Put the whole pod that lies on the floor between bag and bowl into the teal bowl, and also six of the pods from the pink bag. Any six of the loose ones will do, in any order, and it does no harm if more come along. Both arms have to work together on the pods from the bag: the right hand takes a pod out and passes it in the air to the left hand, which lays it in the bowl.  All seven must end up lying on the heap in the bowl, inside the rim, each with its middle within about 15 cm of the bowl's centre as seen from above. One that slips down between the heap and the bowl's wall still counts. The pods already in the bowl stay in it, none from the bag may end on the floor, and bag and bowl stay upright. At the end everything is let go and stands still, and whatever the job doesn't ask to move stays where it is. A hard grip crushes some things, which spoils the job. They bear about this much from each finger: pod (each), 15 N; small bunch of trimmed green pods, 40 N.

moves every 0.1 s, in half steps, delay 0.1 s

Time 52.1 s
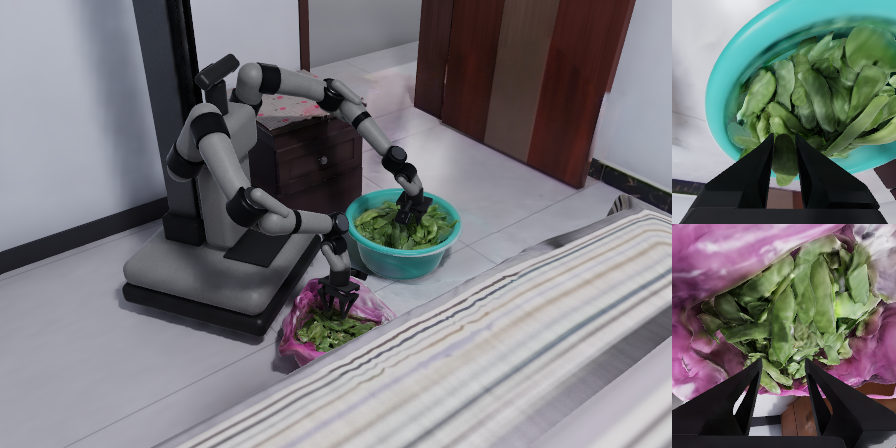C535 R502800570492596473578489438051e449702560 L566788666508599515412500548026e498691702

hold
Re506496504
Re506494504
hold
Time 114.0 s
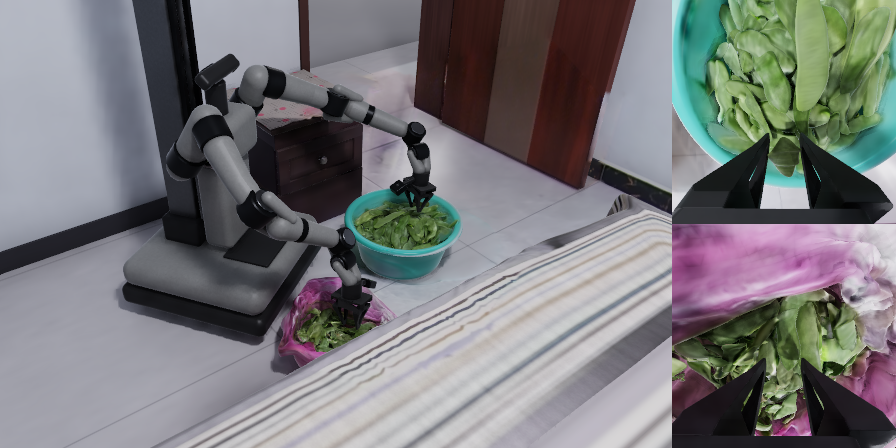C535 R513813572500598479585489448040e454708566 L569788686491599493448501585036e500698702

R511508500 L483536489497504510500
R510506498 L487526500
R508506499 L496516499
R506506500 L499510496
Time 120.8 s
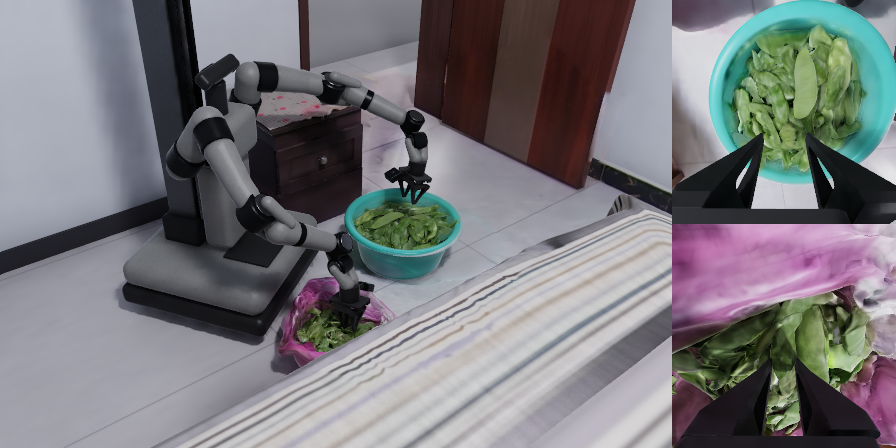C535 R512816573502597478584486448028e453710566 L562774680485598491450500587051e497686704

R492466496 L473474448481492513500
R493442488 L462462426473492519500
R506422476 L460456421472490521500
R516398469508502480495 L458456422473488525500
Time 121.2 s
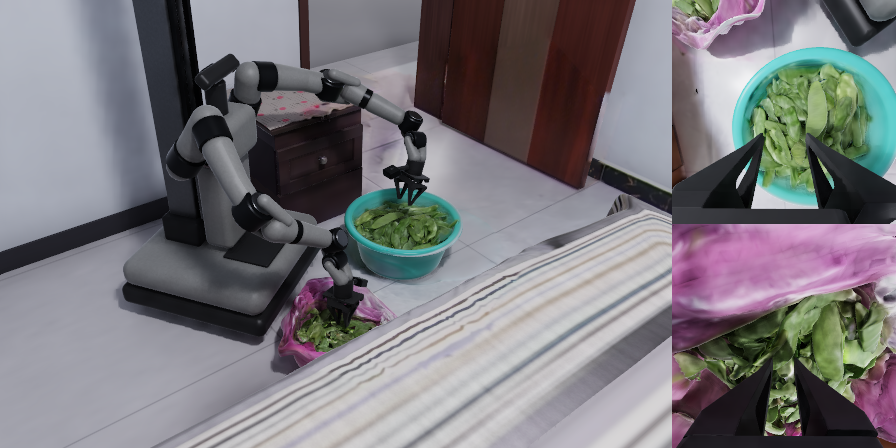C535 R507812575499598481585491449026e450707563 L556768668476594475445508583051e496685706

R516388475521502471495 L456456420471490526500
R500500500500500500500 L500500500500500500500
R500500500500500500500 L500500500500500500500
R500492536511494496500 L498492488493496505500
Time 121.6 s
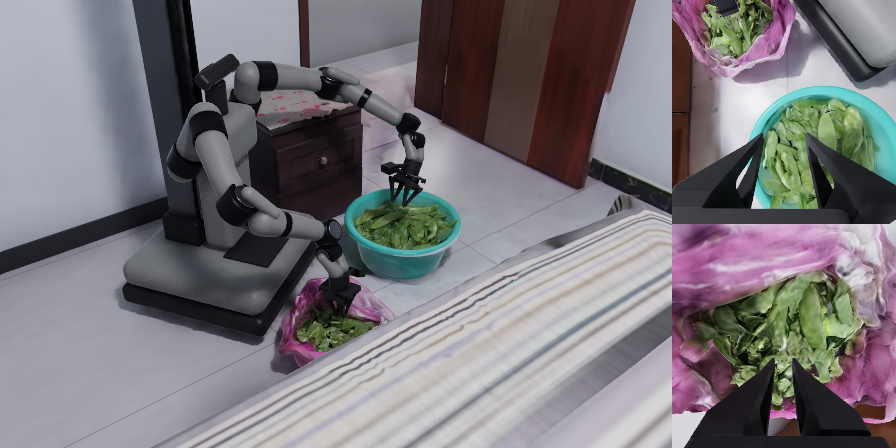C535 R504804574503599488584490447021e444699556 L551764660468588465441511580051e495684708

R517466500505498492500 L490490478493500505500
R534474458490504491500 L497498491
R530478476493500492500 L497498492
R528480483495500493500 L500498494
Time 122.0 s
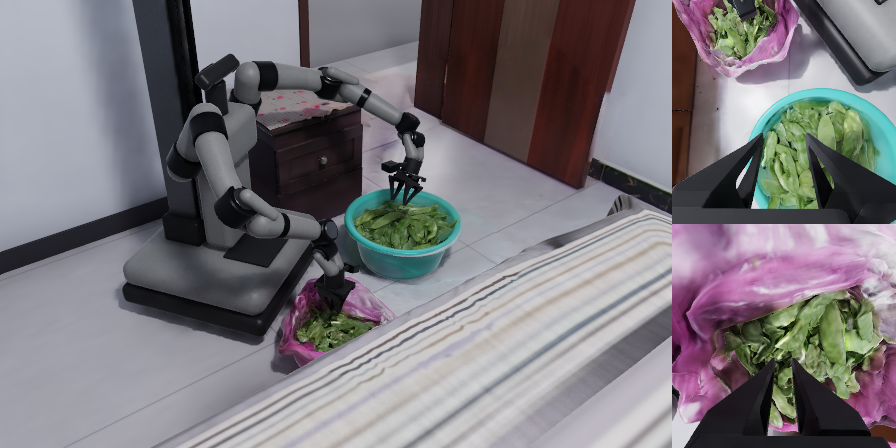C535 R502804579503600494585495448021e443700556 L551763659468587462439512578051e495684709

R528480483495500493500 L500498494
R523484487495500493500 L499500496
R512490493 L501500496
R505496496 L501498496
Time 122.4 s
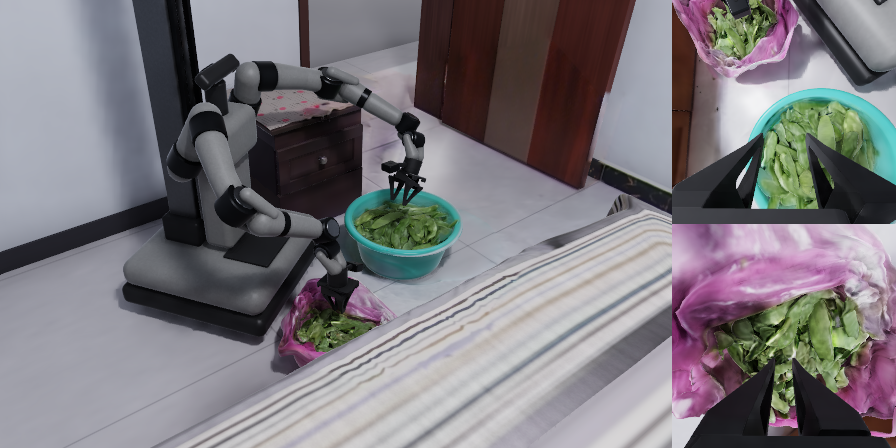C535 R505802577505600492585492448021e443699556 L550763659467587462439512579051e495684709

R503496497
R504498499
R503498497
hold
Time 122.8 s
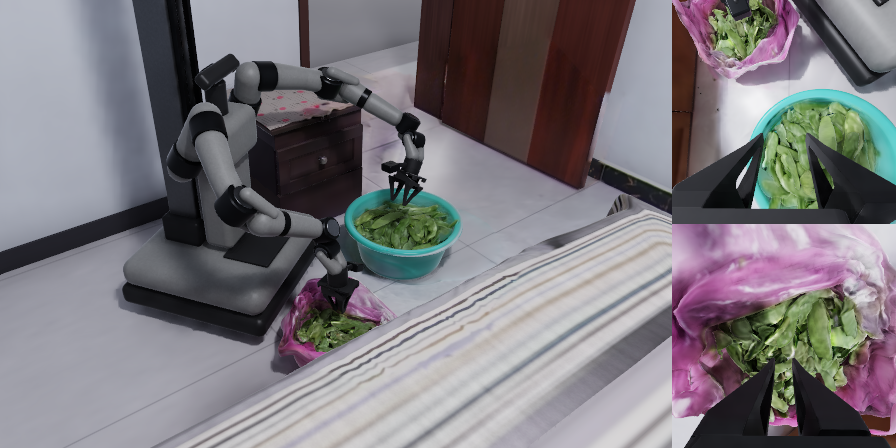C535 R505802577506600492585491448021e443699556 L550763658467586462439512579051e495684708

hold
R504506501499514503525
R510514503498526505525
R512526515497540510514
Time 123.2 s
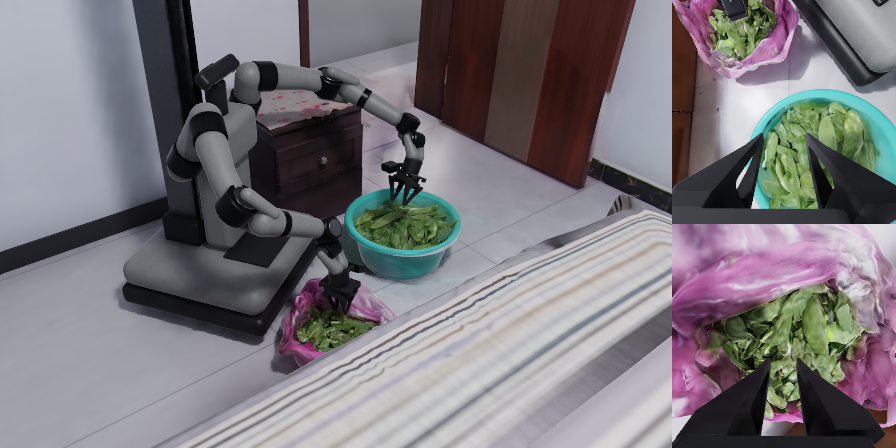C535 R507801575506599489581489443037e444701557 L550763658467586462439512579051e495684708

R506536521497548514500
R506536523496546512500
R505534526497540510500
R499528522498530507500
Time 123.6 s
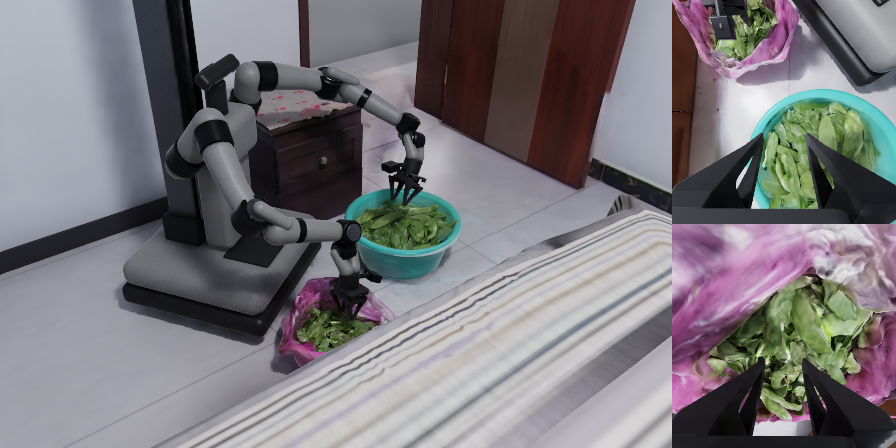C535 R510806575495599483559489420045e451712563 L550763658467586462439512579051e495684708

R496522518498520507500
R495514515499510504500e513508517
R496508512e507496508
R498504507
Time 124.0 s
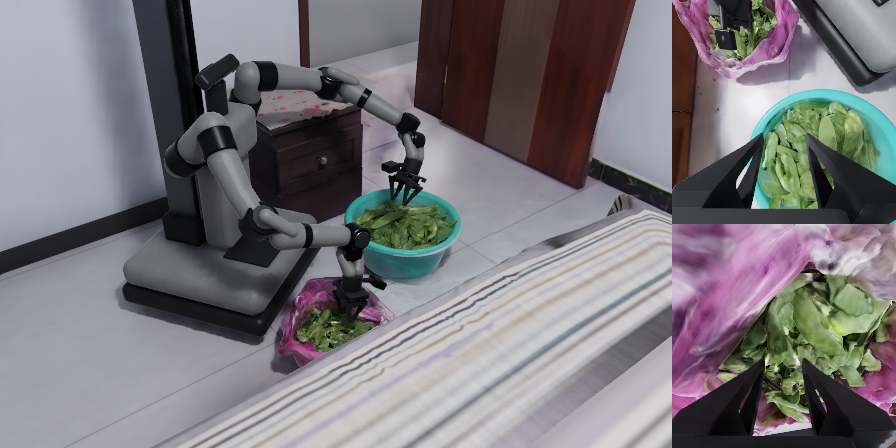C535 R510809577489598482549490413045e454719568 L550763658467586462439512579051e495684708

hold
hold
hold
R499514503513494506495
R497528503524488513495
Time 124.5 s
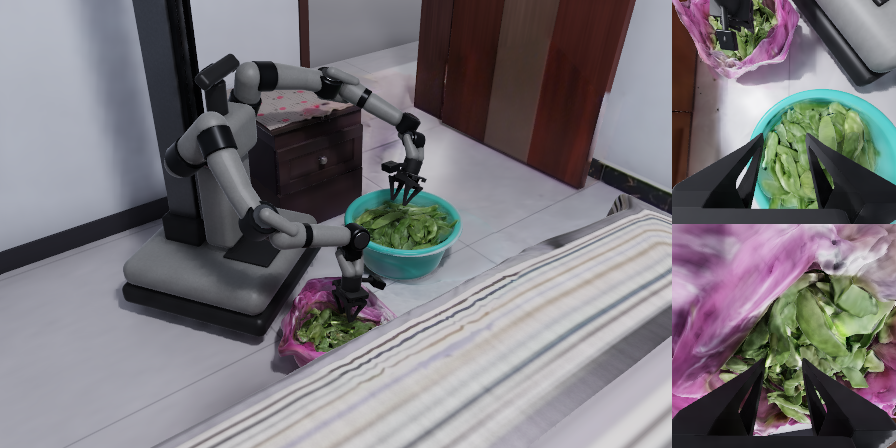C535 R510810578490598484550491414044e454718568 L550763658467586462439512579051e495684708

R492534501517490513495
R498534501508496504500
R494530513507498502500
R485526512506500504500
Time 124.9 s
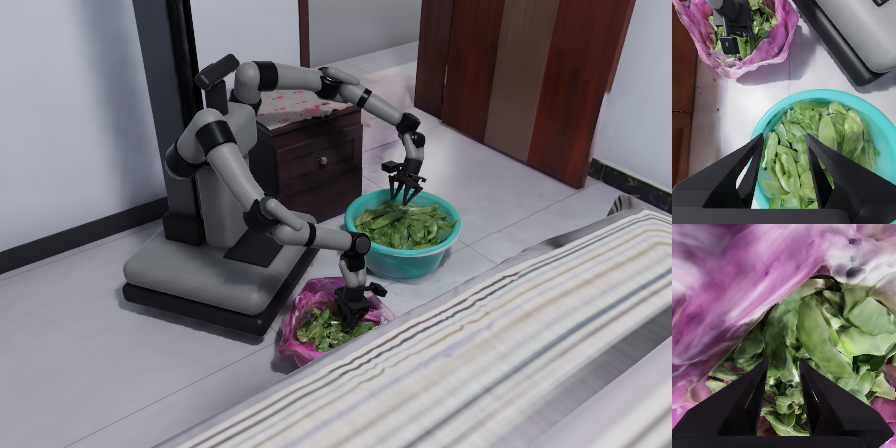C535 R511816576487599490554499416038e457715571 L550763658467586462439512579051e495684708

R486518507504500505500
R490514508504500505500
R490514508504500505500
R488514509
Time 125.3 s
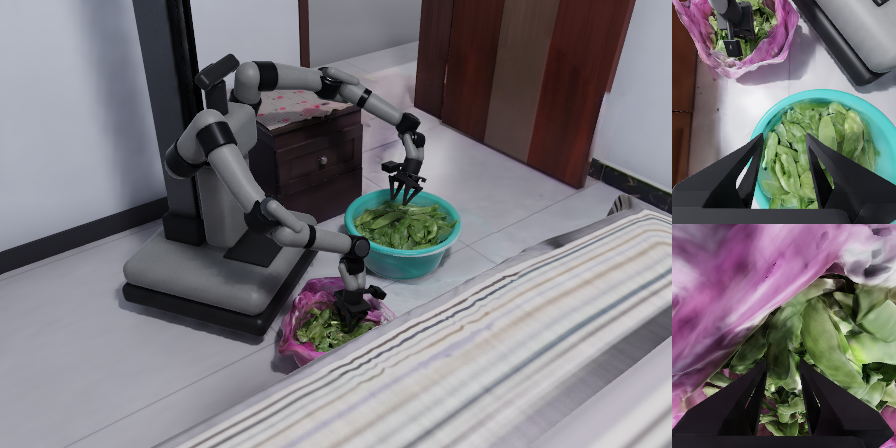C535 R510818577486599491554500416038e457716571 L550763658467586462439512579051e495684708

R488512507503500503495
R488510507503500503495
R488510507503500503495
R489508504
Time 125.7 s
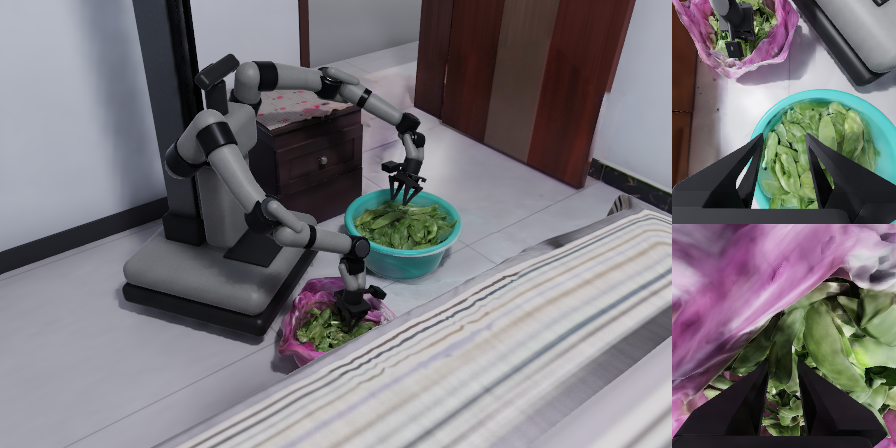C535 R510818577486599491554500416033e457716572 L550763658467586462439512579051e495684708

R489508504e503494503
R491508503e503494503
R490506502501500504495
R490508502501500502495
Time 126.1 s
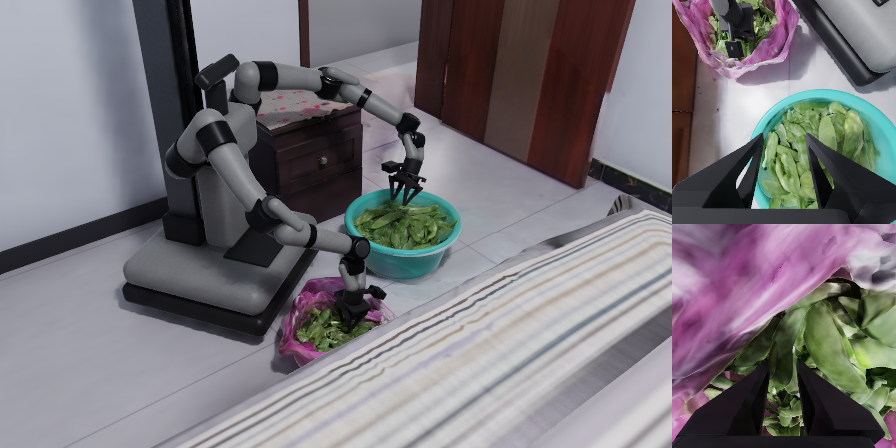C535 R510818578486599492555501416030e458715572 L550763658467586462439512579051e495684708

R491506503501500502495
R492504501
R494504500
R494504500
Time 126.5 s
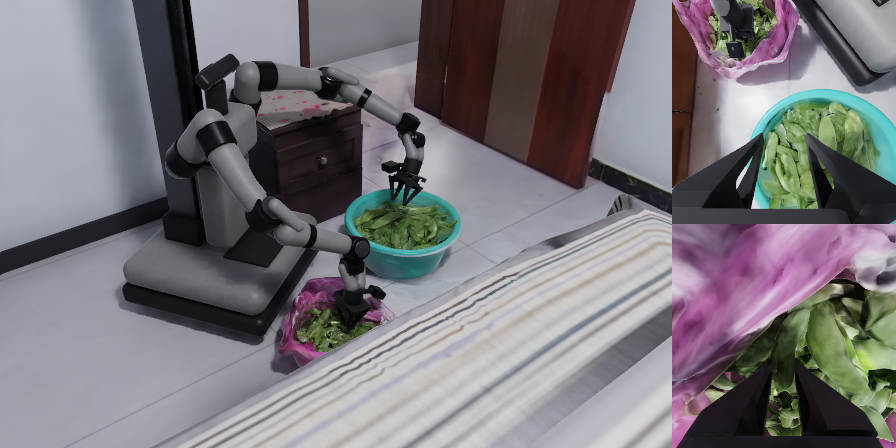C535 R510819578486599492555501416026e458716572 L550763658467586462439512579051e495684708

R494504500501500502495
R494504500501500502495
R493504498501500502495
R493504498501500502495
R494504500501502502495
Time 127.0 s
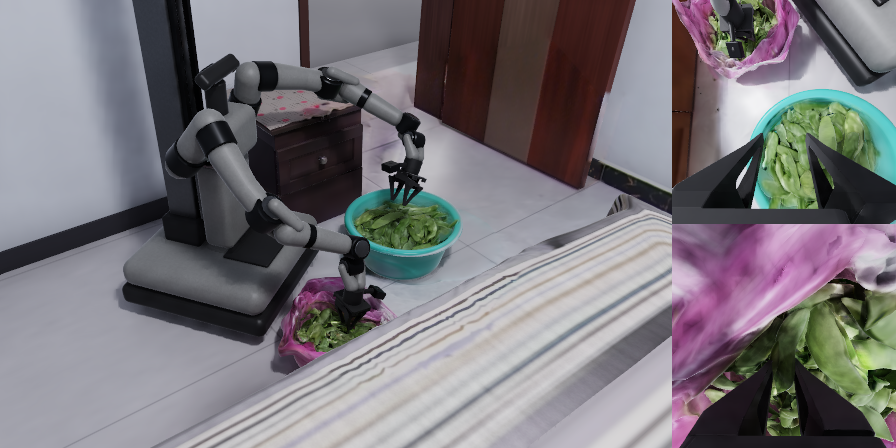C535 R510819578486599492555501416024e458716572 L550763658467586462439512579051e495684708

R493504498501502502508
R493504498
R494504500
R494504500
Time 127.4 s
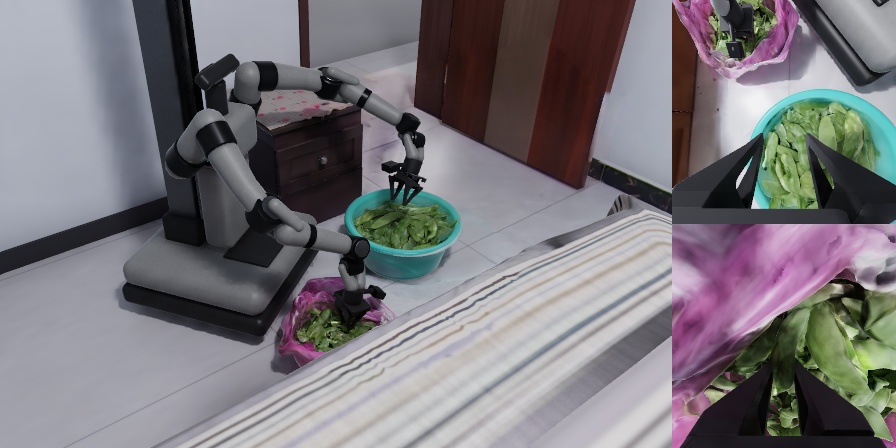C535 R510819578486599492555501417023e458716572 L550763658467586462439512579051e495684708

R494504500
R494504500
R494504500
R494504500
R494504500
R494504500
R494504500
R494504500
R491486499 L488492474495498508496
R488468496 L478484451487498517500
R489442487 L467478433485498523500
R508418482496500495495 L464482430486498524500
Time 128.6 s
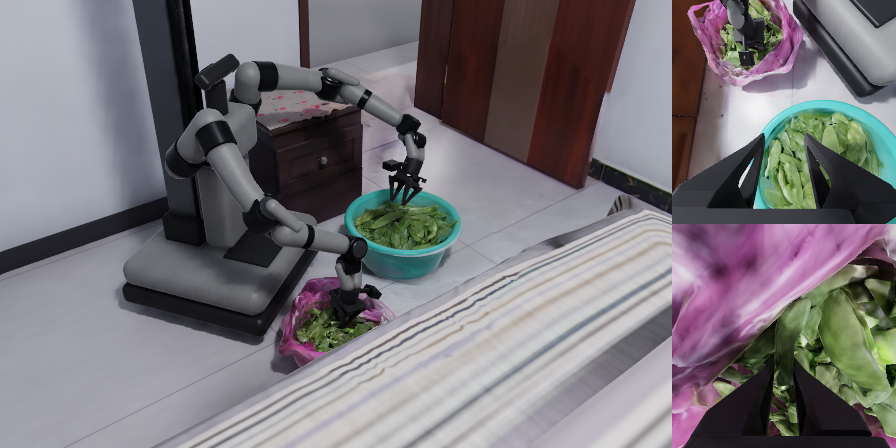C535 R505817579482598495554505416021e456714570 L548760652462581456437512577048e496685708

R519398482513496484495 L464482432486498524500
R500500500500500500500 L500500500500500500500
R500500500500500500500 L500500500500500500500
R499498532506494500500 L501496497
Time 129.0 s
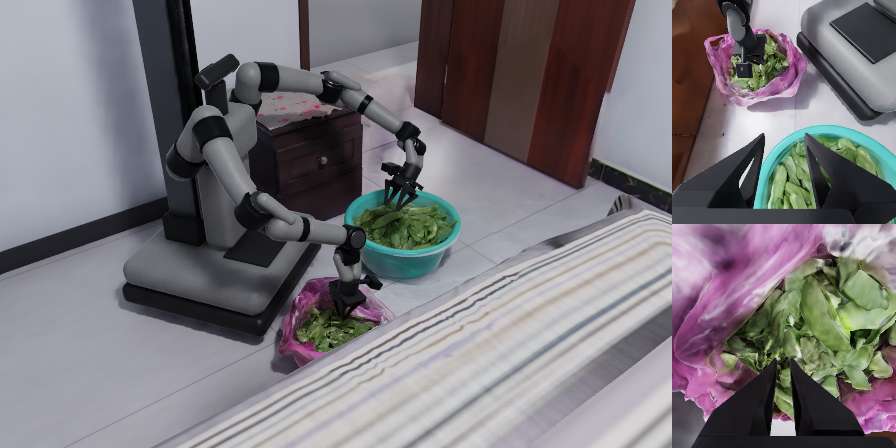C535 R504809576484599496554505416016e453707564 L544758643454575452436510576048e496686706

R523472517505496492500 L500496494
R529478485497502492500 L499502503
R516488492 L499502504
R516490496 L499502503
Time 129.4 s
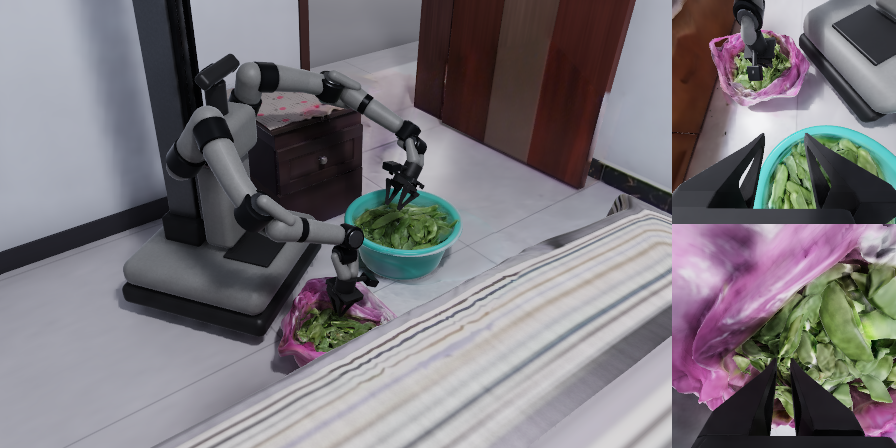C535 R504808580484599499556508417016e452709564 L544756642454574450435510575048e496686706

R514490497
R512492498
R510492498
R508494499
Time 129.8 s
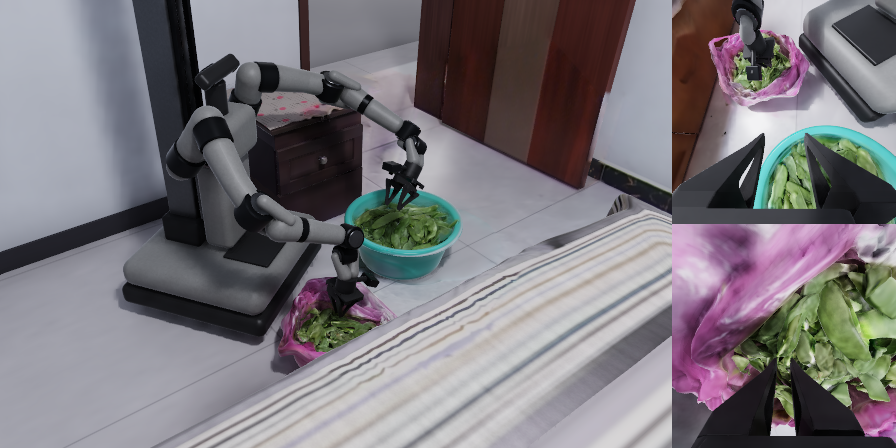C535 R505808579485599499555508417016e453708564 L544757642454574450435510575048e496686706

R504498501
hold
hold
R497502503493504486531
R495506508484508474531
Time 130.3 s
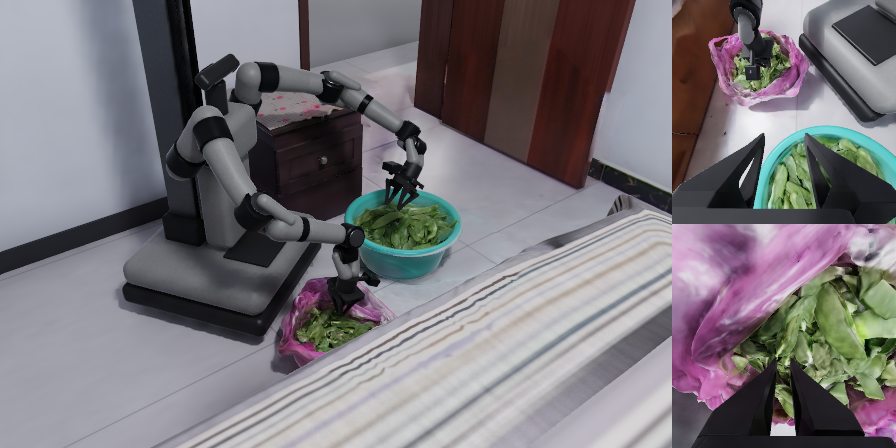C535 R505807579485599499555507417016e453708564 L544757642454574450435510575048e496686706

R472518517483514472519
R460530513483516470500
R463526509487512477500
R463530509491508486500
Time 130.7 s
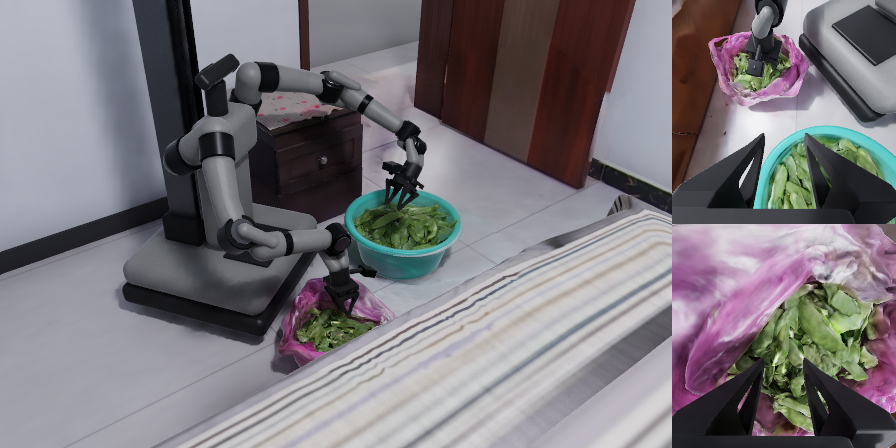C535 R508806580514598483546479414046e440725560 L544757642454574450435510575048e496686706

R464530518
R478518516
hold
hold
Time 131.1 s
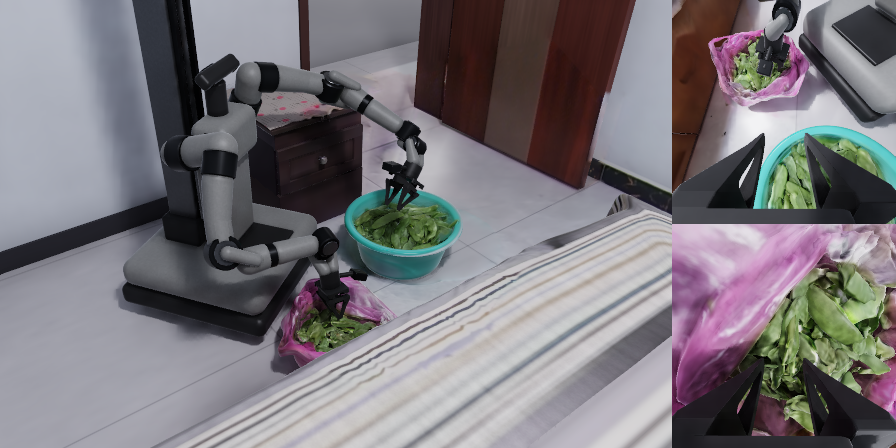C535 R503810582516597481543476413047e430739563 L544757642454574450435510575048e496686706

hold
hold
R504502499501502515495
R507504495504502528495
R515502501510504539495
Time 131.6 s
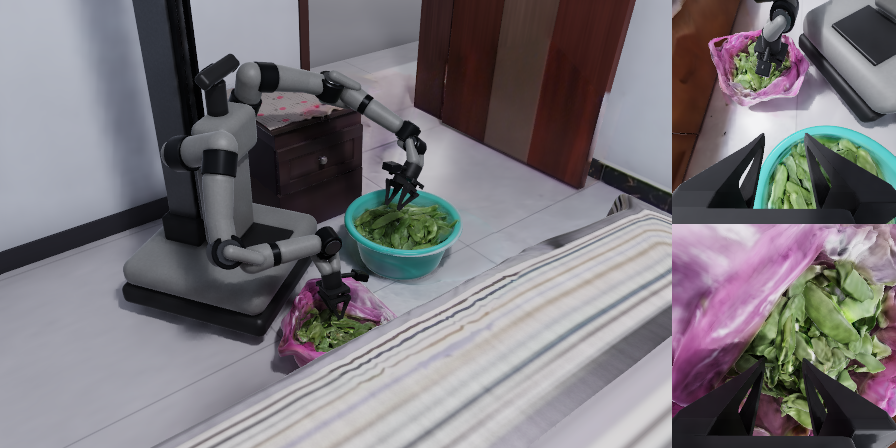C535 R503810580510597479544477413043e434737564 L544757642454574450435510575048e496686706

R518502504510504545500e616414532
R520504503510504539500
R522502503508502529500
R511514500506500515500
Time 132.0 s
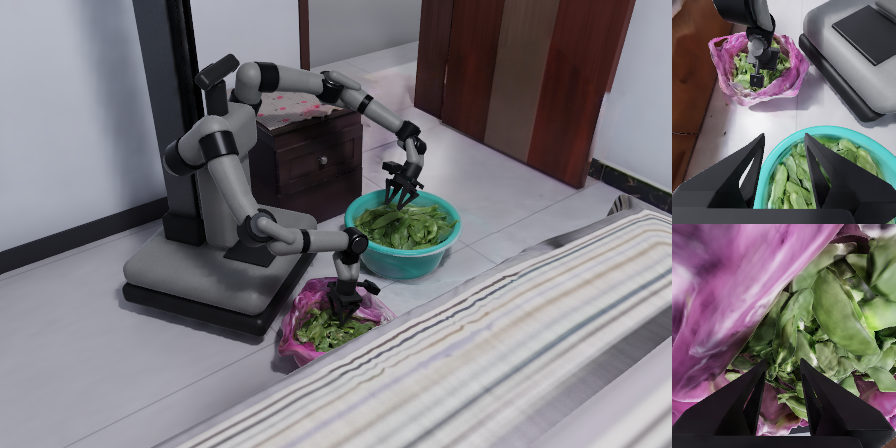C535 R505813579481597484545495411040e453724570 L544757642454574450435510575048e496686706

R501524504504500505500
R489528506
R482526504504502505500e509494512
R486520509504502505500e511488513
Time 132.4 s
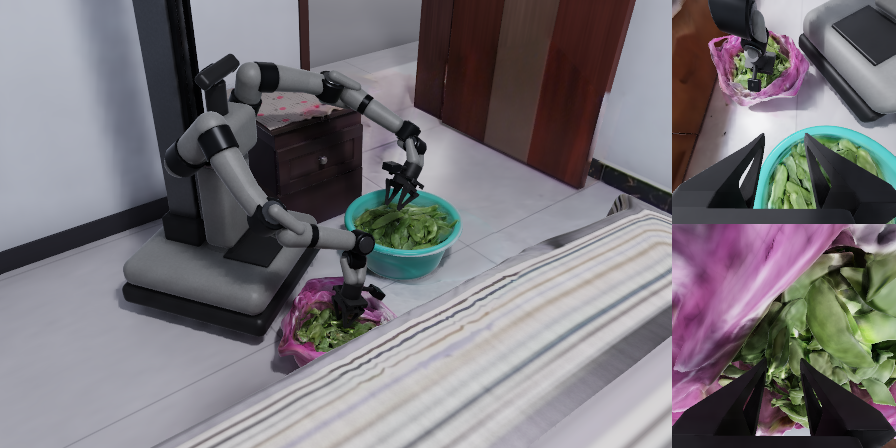C535 R506816578477596485545497411040e459720575 L544757642454574450435510575048e496686706

R497510503
R506504500
R500506500
R496506499502500499495
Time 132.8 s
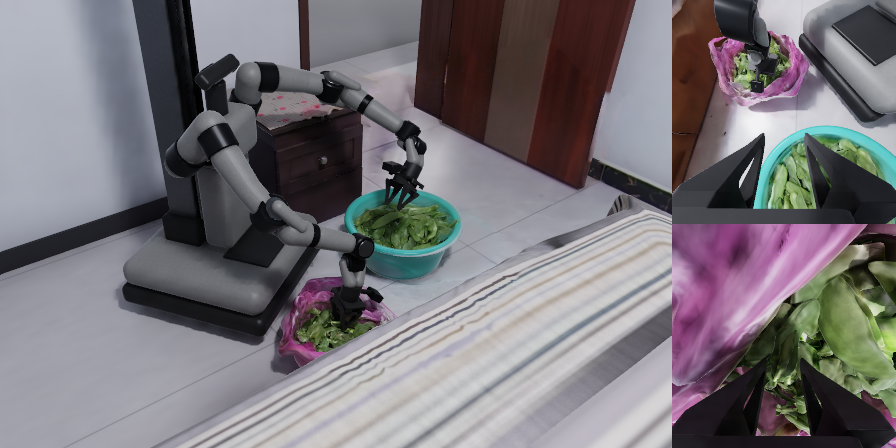C535 R505818579476596486545498411040e460719576 L544757642454574450435510575048e496686706

R496504501502500499495
R494504502500500500495e507486506
R494504502e509484507
R496502499
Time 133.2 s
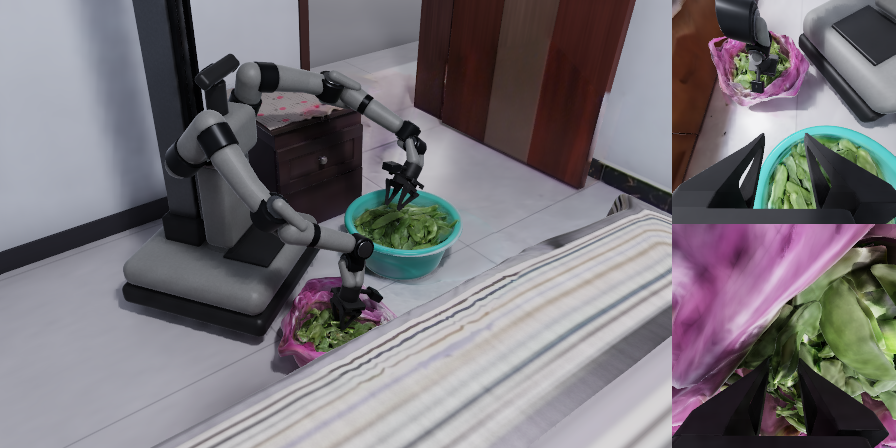C535 R505818579477596486546498411034e460718577 L544757642454574450435510575048e496686706

R496502501
R496504501
R496504501
R496504501501500502495
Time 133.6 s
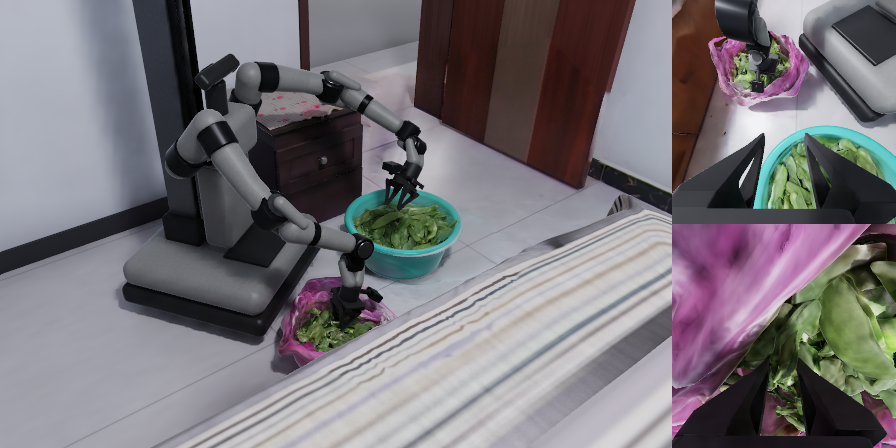C535 R505818579477596486545498411032e461717577 L544757642454574450435510575048e496686706

R497502503501500502495e507490506
R497502503503500501495e507488506
R497500503502502499495
R499502503500500500495
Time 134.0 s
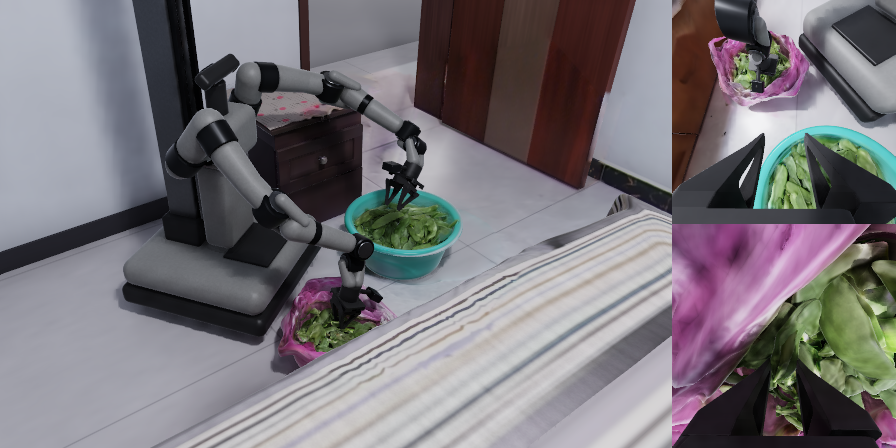C535 R505818579476596486545498411029e462716578 L544757642454574450435510575048e496686706

R498502501500500500495
R496502501501500502508
Re507488508
hold
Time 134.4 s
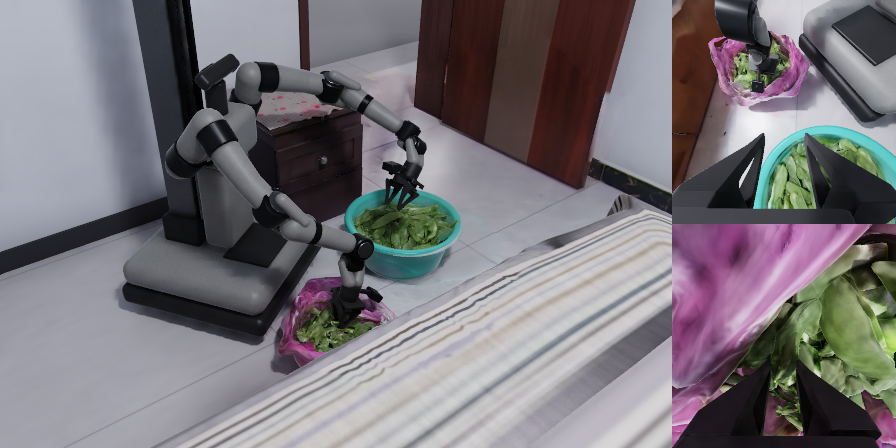C535 R505818579476596485546498411029e462715578 L544757642454574450435510575048e496686706

hold
hold
hold
R498482501
R497462499
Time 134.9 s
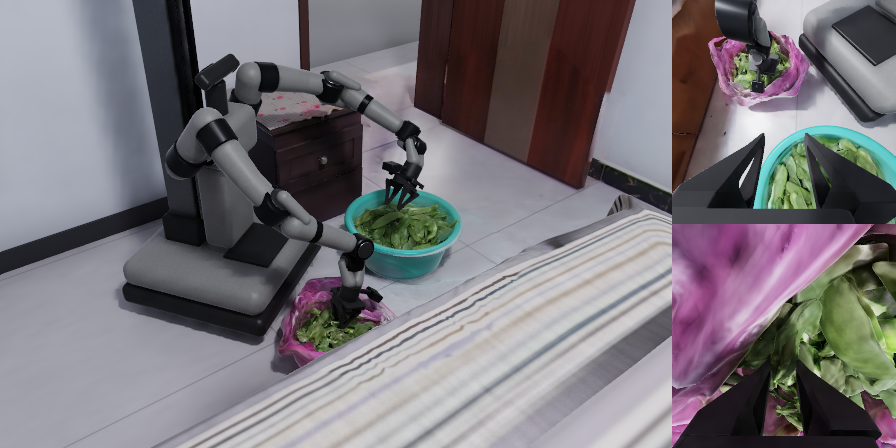C535 R505818579476596485546498411029e462714579 L544757642454574450435510575048e496686706

R500436494
R506418481494498496500
R509406478513496483500 L487494477493496509500
R511398479530496472500e434398413 L476488451487492517500
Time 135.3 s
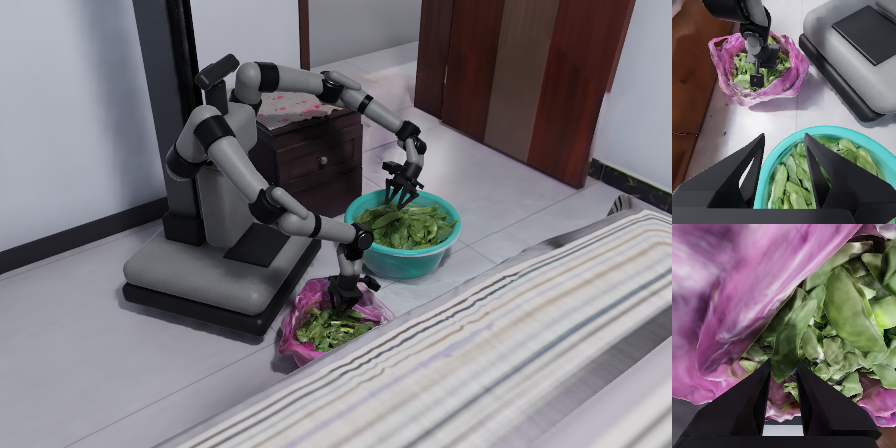C535 R503807582477597491547502412029e458707571 L544756642454573449434510575048e496687706

R507394468540496464500e409386408 L467484438482492521500
R506394470548494461500 L468484437482490521500
R504398475548494457500 L470484436482490521500
R501404474546494456500 L470484436482490521500
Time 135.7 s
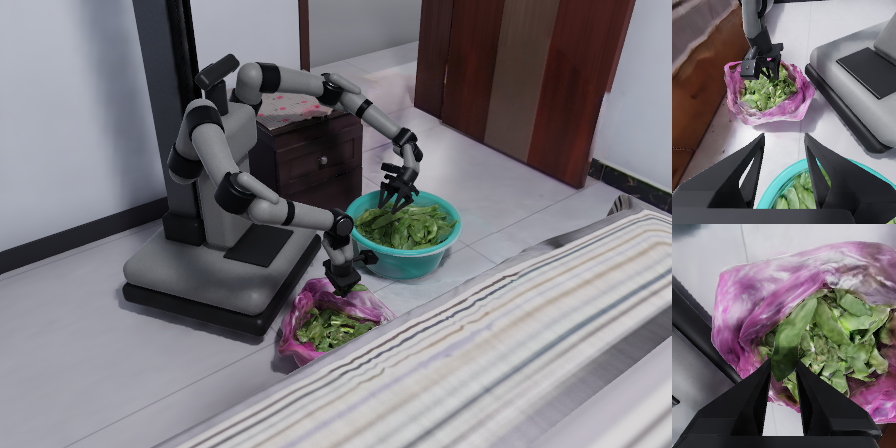C535 R506787582503597523554517417029e441689555 L538753631447559439429508570048e497689706

R498418477546494456500 L469484433482492521500
R499428481546496456500 L468482431482492521500
R497442486546496456500 L468482431482492521500
R496452489545496454500 L470480430482492521500
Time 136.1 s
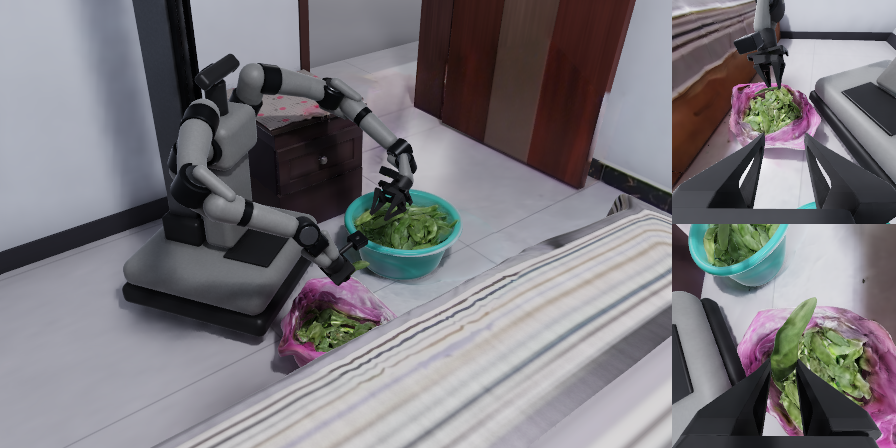C535 R508770579532578554565524428029e420681547 L531750618442543430424503565048e497692705

R495462491544496452500 L470482430484494521500
R495464491544498452500 L468482431484494521500
R497466491545502454500 L468480431484494521500
R497464491542502453500 L471480432484492521500
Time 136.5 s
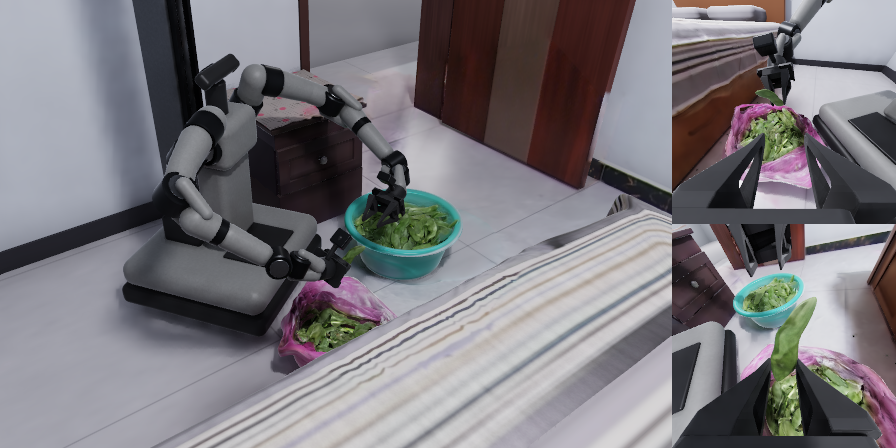C535 R508760579552540575576519437029e411687545 L524747606440526424421498562048e498697702

R498468494539504454500 L471480432486494520500
R499470496537504457500 L468480431486496520500
R500480500529502468500 L474482439487496517500
R501486502520502478500 L477484449488496515500
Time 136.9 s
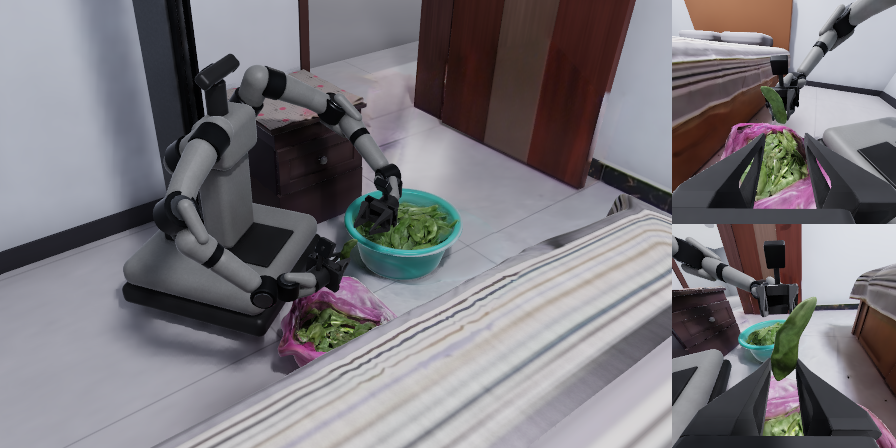C535 R508753577561501579579510439029e411697544 L518743593440510421420493560048e499702699

R501490502511502490500 L492492471494496507500
R504492499 L500496487
R503496501 L505496496
R503494501 L505496496
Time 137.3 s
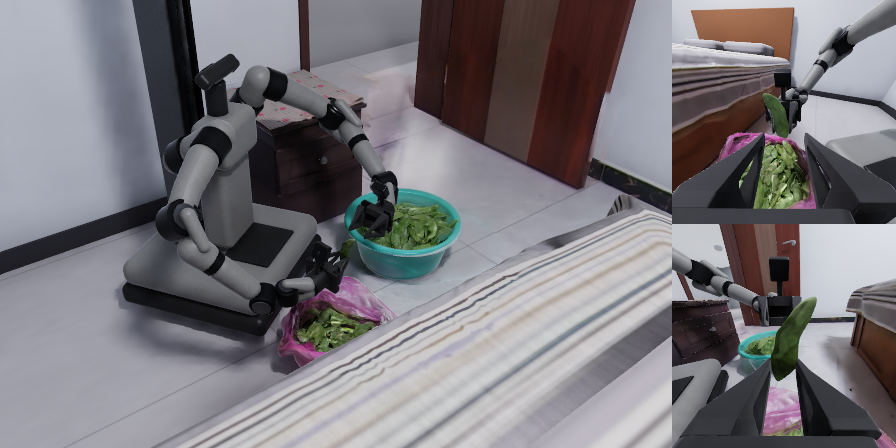C535 R508752577562492578578509439029e411702544 L515742588440505420420491560048e499704696

R503494501 L505496496
R503494501 L504498499
R503496501
hold
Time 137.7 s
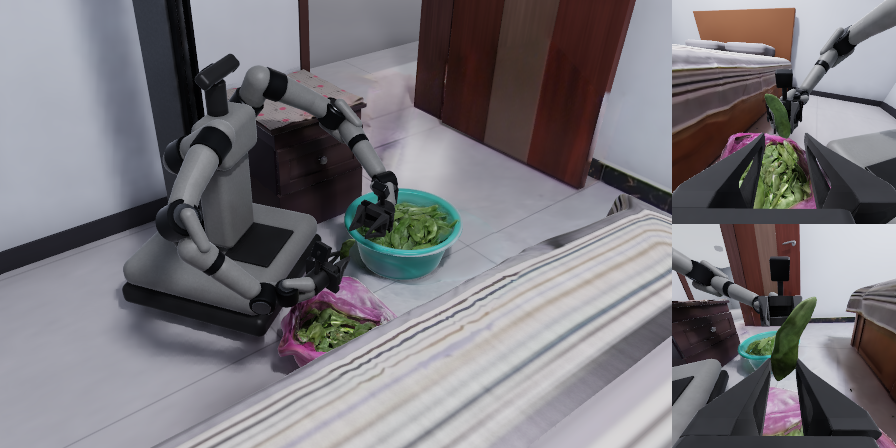C535 R508752577562491578579509439029e411702544 L516742588441505420420491559048e499704696

hold
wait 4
L494500485510500509505
L488500473520500518505
L479496459525500521500
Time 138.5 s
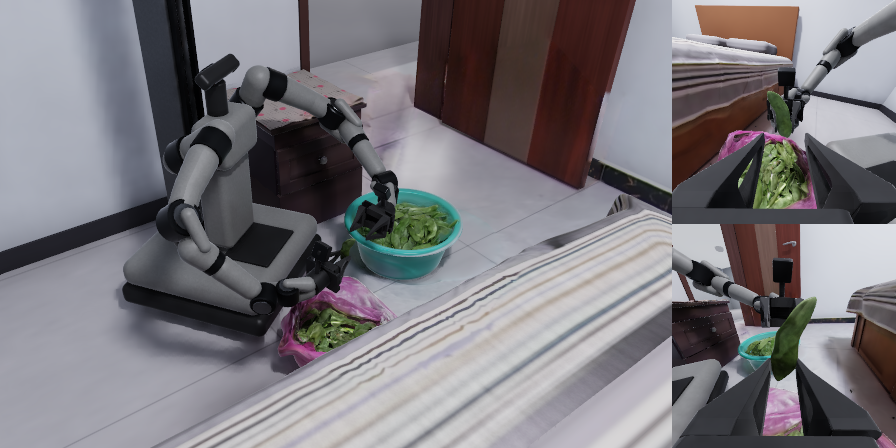C535 R508752577562491578579509439029e411702544 L516743588441505419419488558049e499704696

L473496455527502522500
L470498458519502517500
L470500460509502507500
L473508467
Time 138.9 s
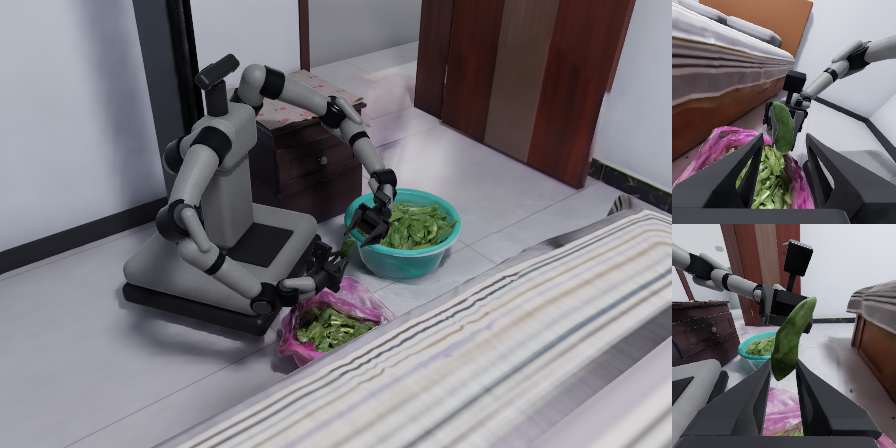C535 R508752577562491578579509439029e411702544 L512741578441510420422467554051e500701691

L473508472
L477508479
L481510483
L486508490
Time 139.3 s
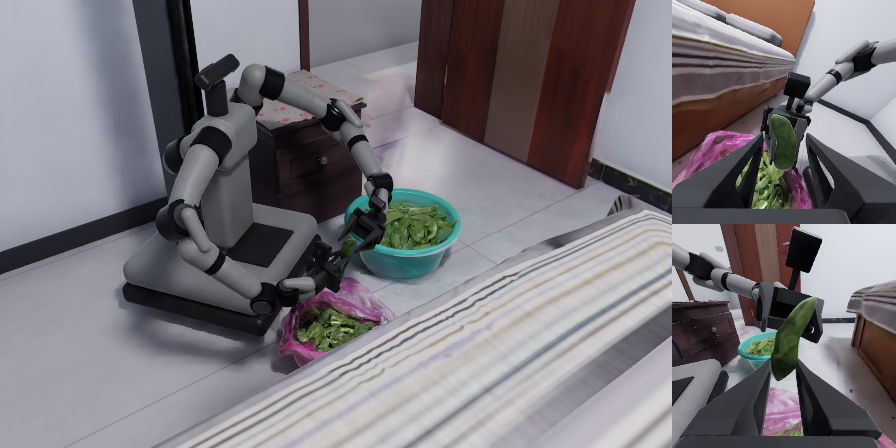C535 R508752577562491578579509439029e411702544 L509742573441510420422466553051e500701687

L490508495
L494508500501500502495
L494508500501500502495
L494506500503500501495
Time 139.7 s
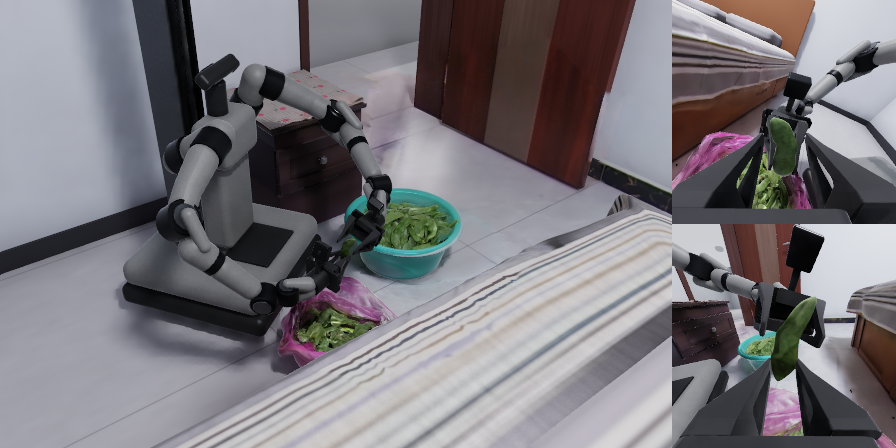C535 R508752577562491578579509439029e411702544 L508742572441510420422466553050e500702687

L494506502502502499495
L496502501500502500495
L500500500500500500495
L500500500500500500495
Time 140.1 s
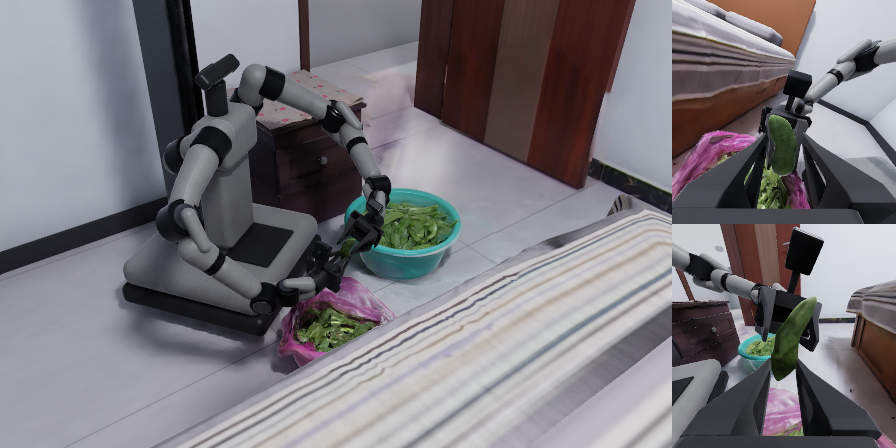C535 R508752577562491578579509439029e411702544 L507743572441510420423465553042e500702687

L500500500500500500495
L500500500500500500495
L500500500500500500495
L500500500500500500495
